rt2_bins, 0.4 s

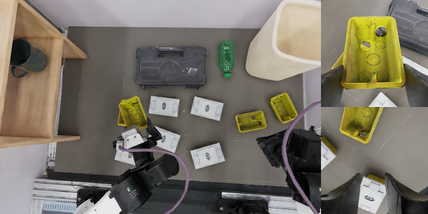R 276 -316 182, 37 -17 -91, -78 -58 -21, 34. L 323 116 235, 88 37 -31, 41 -91 8, 75. Camera 314 -1 861, 11 6 -99, 4 -100 -6

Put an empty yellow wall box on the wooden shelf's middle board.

0 134 123 121 130 129 119 155 126 165 138 132 128 154 156
